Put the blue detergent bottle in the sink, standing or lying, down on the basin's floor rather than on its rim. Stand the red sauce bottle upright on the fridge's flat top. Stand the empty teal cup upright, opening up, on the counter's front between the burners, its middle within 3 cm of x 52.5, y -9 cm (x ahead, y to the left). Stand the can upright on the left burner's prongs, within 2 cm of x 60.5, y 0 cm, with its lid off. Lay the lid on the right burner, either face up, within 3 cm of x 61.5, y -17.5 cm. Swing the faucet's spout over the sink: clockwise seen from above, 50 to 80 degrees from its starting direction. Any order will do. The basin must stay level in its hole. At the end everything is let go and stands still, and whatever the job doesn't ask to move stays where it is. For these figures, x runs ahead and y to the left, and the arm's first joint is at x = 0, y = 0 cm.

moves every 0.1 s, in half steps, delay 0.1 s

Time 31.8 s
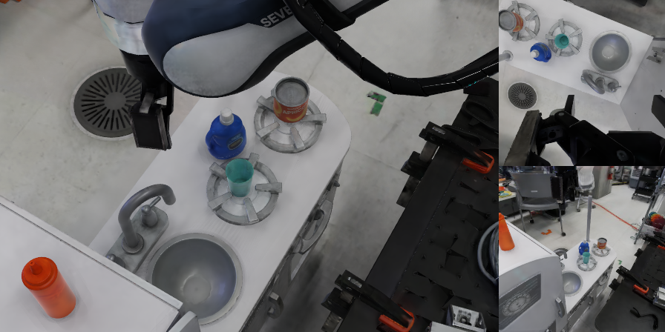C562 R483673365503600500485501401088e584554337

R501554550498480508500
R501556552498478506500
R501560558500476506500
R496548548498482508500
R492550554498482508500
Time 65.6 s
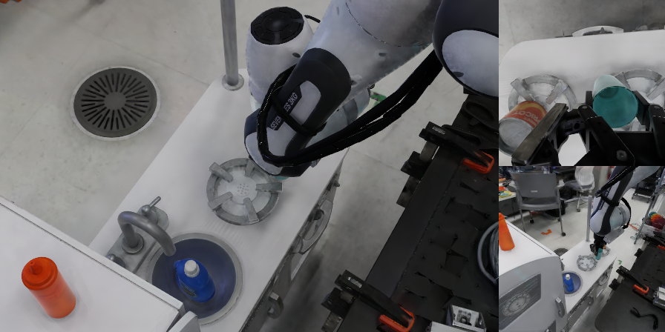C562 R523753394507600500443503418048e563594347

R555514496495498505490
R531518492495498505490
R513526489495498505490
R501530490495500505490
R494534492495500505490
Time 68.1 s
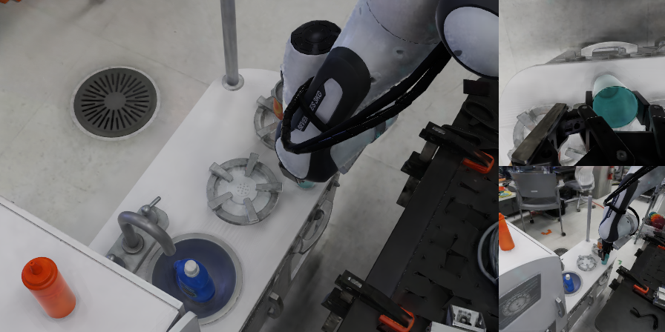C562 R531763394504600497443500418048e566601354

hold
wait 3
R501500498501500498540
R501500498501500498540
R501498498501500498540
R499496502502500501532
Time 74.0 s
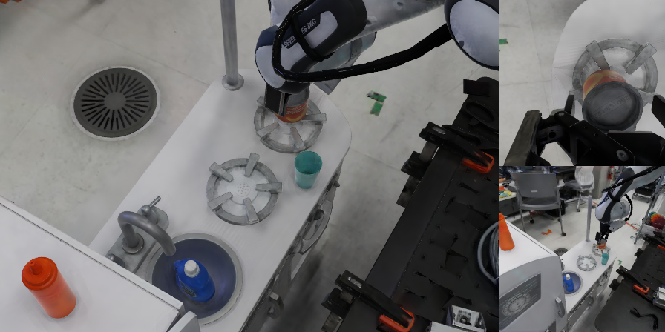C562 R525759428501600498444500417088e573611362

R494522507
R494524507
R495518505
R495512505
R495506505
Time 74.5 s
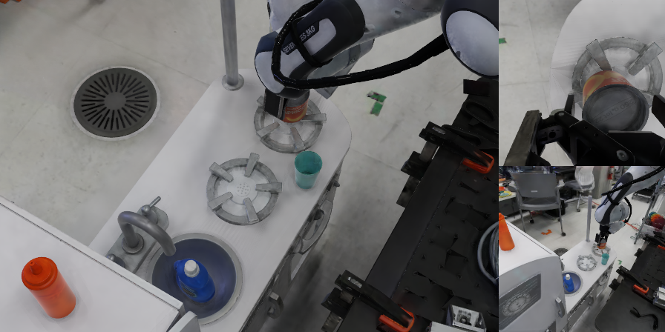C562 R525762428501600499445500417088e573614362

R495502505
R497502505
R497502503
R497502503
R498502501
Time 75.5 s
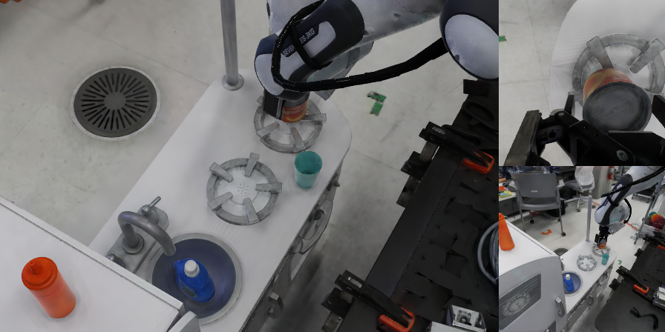C562 R524762429500600500444500417088e573615362

R500500500500500500460
R500500500500500500460
R500500500500500500460
R500500500500500500460
R500500500500500500460
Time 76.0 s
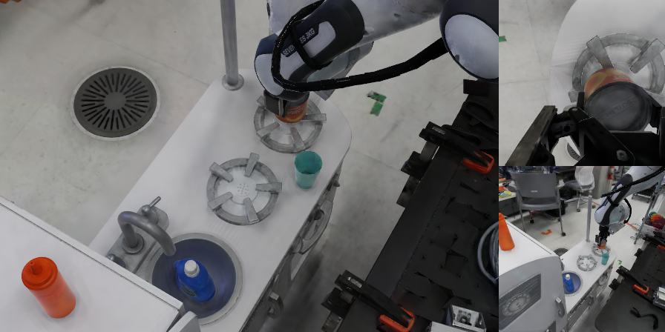C562 R524762429500600500444500417065e573615362

R500500500500500500460
R500500500500500500460
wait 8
R500490500
R500478500
R501468498
R502456499
R503458497
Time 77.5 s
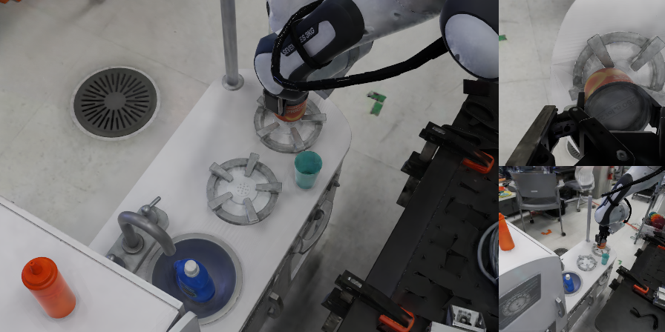C562 R524761430500600500444500417065e573614362

R506466491
R511474488
R512480487
R512484487
R511484488
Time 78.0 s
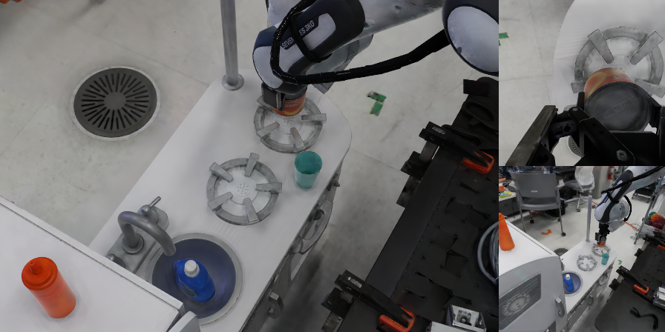C562 R523759430500600501444500417065e573612362

R509484490
R506486491
R503490495
R501496496
hold
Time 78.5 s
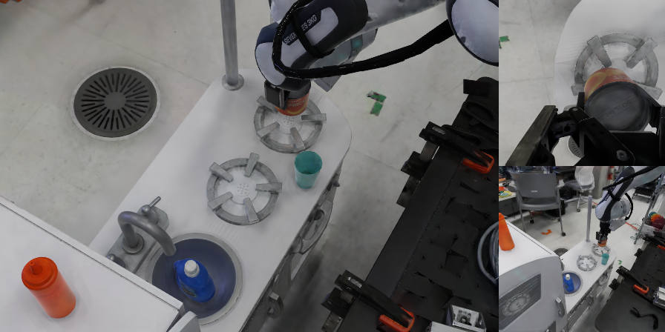C562 R525756429500600500443500418065e573609362

R499504498
R498506499
R498504501
R499504504
R499504504
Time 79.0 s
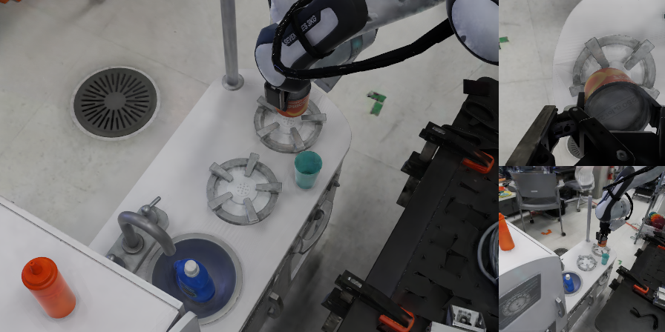C562 R525756428500600500444500417065e572609361

R499504504
R499504504
R499504504
R489502487
R481500470
R467496444
R458494423
R457490419
R459486413
R461482411499506502490
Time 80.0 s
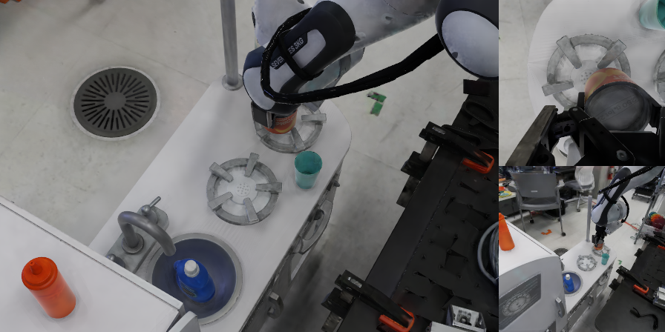C562 R517757417501600500446500416065e568607357

R465480412499506502490
R465480410499508502490
R464482408500508500490
R464484408500508500490
R465488412500506500490
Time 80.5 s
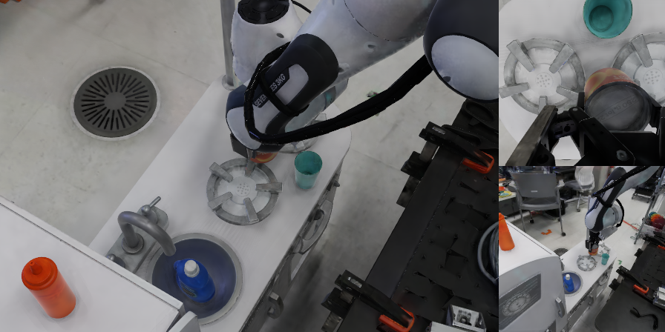C562 R508757401501600500446500416065e563604350

R471492422502506501490
R477494436501506502490
R487494453501506502490
R495500470500506500490
R499506481500508500490
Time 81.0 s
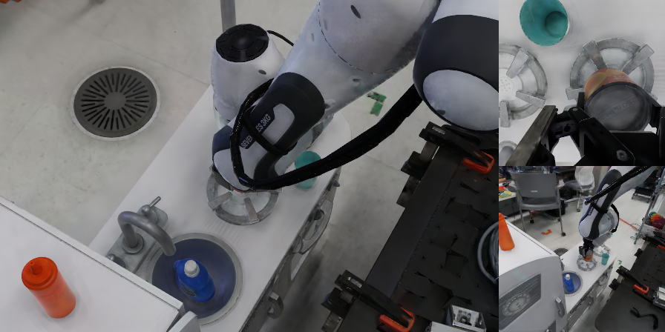C562 R503758389501600500446500416065e559603344

R499510487500508500490
R499516489500506500490
R499516489499506502490
R498518493501506502490
R495520497501506502490
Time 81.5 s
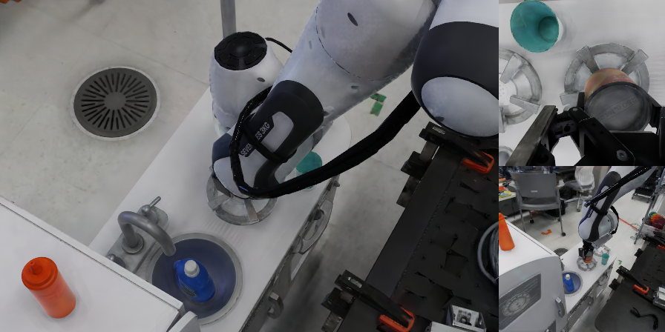C562 R503759387501600499446500416065e558604344

R495522497501506502490
R492522498501506502490
R490518499501506502490
R489514501501506502490
R487510501501506502490
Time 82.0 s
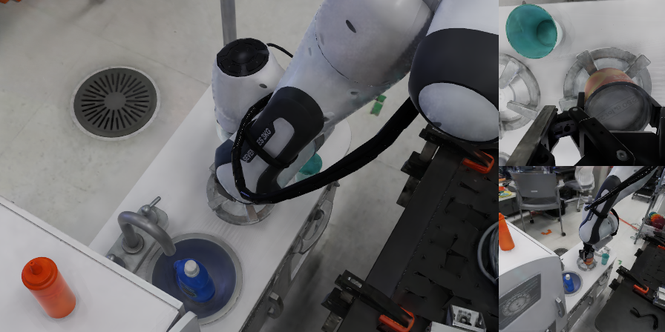C562 R504761387502600499446500416065e558606343

R489508501501506502490
R489508501501506502490
R491508502
R494506500
R498504501
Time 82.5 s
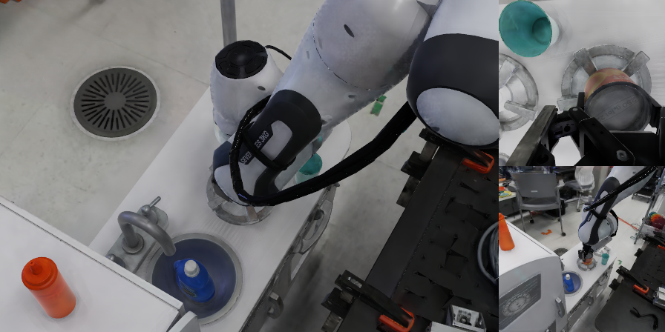C562 R503762387501600500444500417065e558607343

hold
hold
hold
R500502500500500500517
R500502500500500500517
R500500500500500500517
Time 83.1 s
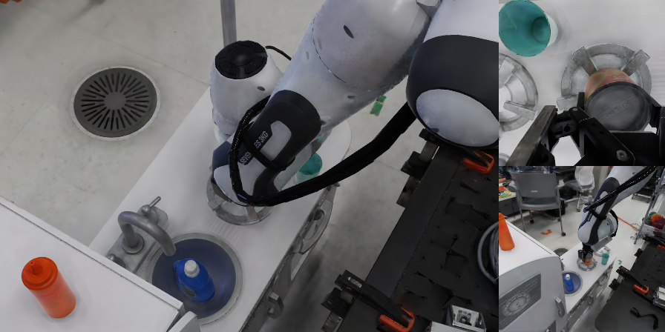C562 R503762387500600500444500417071e558607343

R500498500500500500511
R499484502
R497472503
R497462503
R499456504
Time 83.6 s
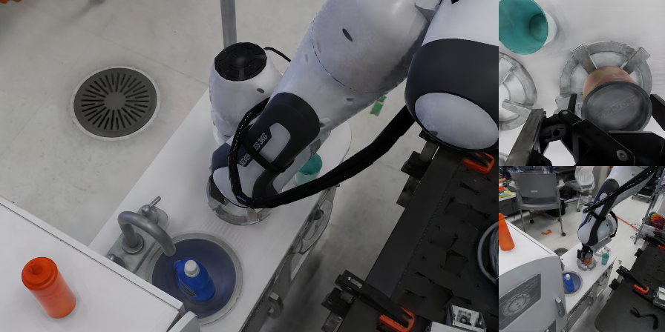C562 R502762387500600501444500417082e558607343

R504460501
R509466498
R514474493
R519478492
R519478492
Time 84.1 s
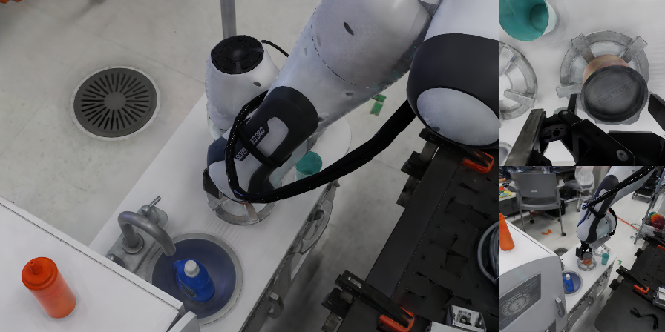C562 R500760389498600501444500417082e558606343

R517478492
R512482493
R508488494
R505496497
hold
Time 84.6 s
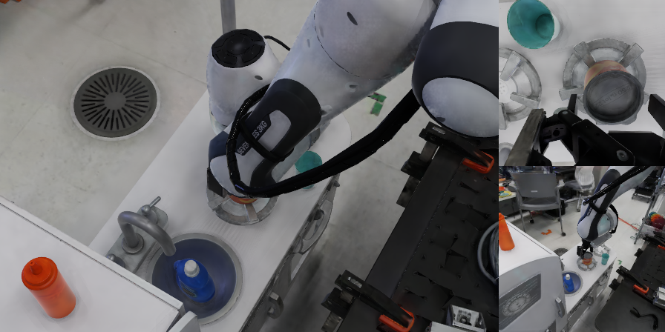C562 R502757387500600500444500417082e558603343

R499506502
R498506501
R497504503
R497504503
R497504503
R497504503
R495504503
R495504503
R497504503500500500460
R498502501500500500460
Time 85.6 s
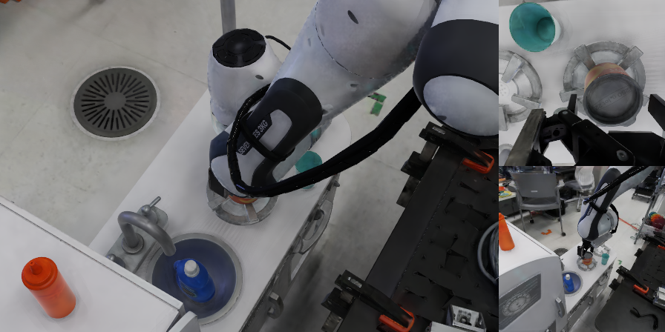C562 R502757387501600500443500418079e558602343

R498502501500500500460
R499502502500500500460
R500502500500500500460
R500500500500500500460
R501496498500500500460
